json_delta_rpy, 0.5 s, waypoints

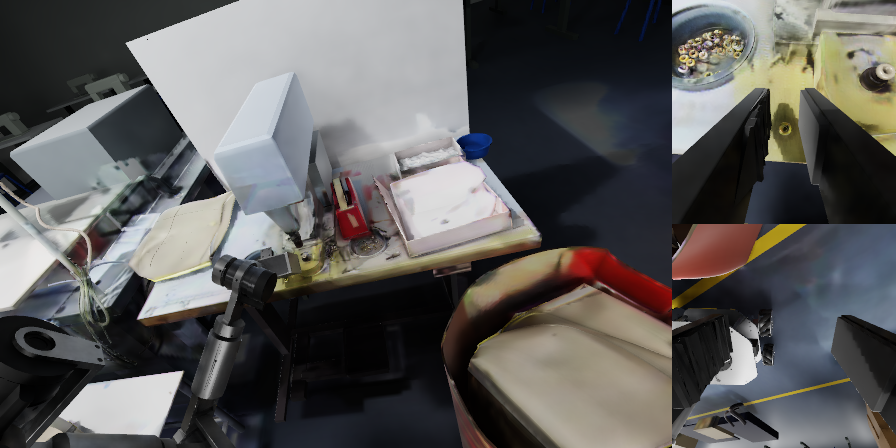R 501 -442 17, -21 2 -98, 0 -100 -2, 72. L 685 533 33, 55 34 -76, 52 -85 -1, 20. Base. Head 30 44. Camera 329 20 590, 61 50 -62, 42 -86 -28

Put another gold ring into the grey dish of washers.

{"right": {"position": {"x": -0.1, "y": -0.1, "z": 0.0}}, "left": {"position": {"x": -0.8, "y": -2.9, "z": -14.5}, "rotation": {"roll": -0.2, "pitch": 0.1, "yaw": -0.1}, "grip": 0.25}, "head": {"pan": -0.1, "tilt": -0.1}}
